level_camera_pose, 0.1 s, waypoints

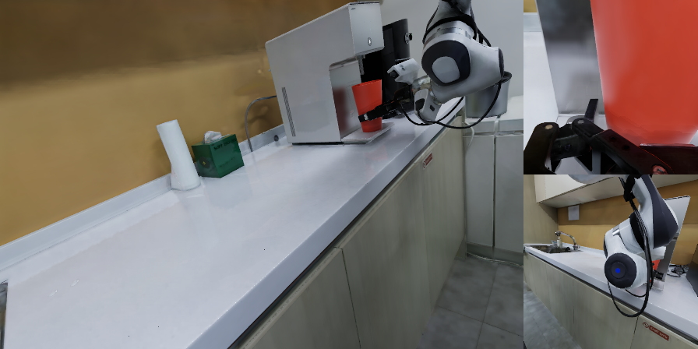R 304 172 881, -65 26 72, 74 1 67, 84. Camera 241, -8 30 95, 97 25 0
R576543470435526572574501567084

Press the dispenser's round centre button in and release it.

R585539460435526572574500567080
